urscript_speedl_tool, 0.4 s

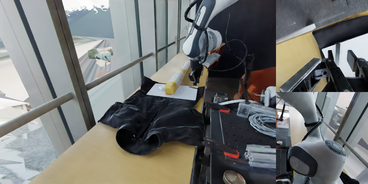R 345 344 812, 13 99 11, -73 17 -66, 30. Camera 408, -4 42 91, 100 9 0

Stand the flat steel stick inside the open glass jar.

speedl(in_tool([0.009, -0.002, 0.038, -0.05, 0.00, 0.00]), a=5)
rq_move(183)
